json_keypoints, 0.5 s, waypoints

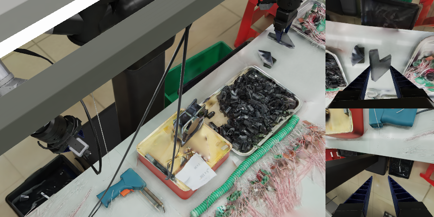R 53 -375 102, 5 39 -92, 11 -92 -38, 47. L 199 521 70, 6 -1 -100, -14 99 -2, 59. Camera 717 -630 1227, -42 40 -82, 69 72 0
{"right": {"points": [46.6, -421.2, 212.4, 49.6, -344.2, 114.6, 56.7, -405.6, 89.3]}, "left": {"points": [192.0, 521.8, 189.6, 193.3, 559.6, 69.1, 204.4, 481.7, 70.5]}}

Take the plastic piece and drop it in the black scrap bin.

{"right": {"points": [127.6, -350.2, 294.6, 139.6, -262.0, 207.2, 150.9, -321.4, 175.5]}, "left": {"points": [219.3, 404.7, 269.7, 262.4, 405.7, 156.1, 248.6, 370.0, 157.0]}}
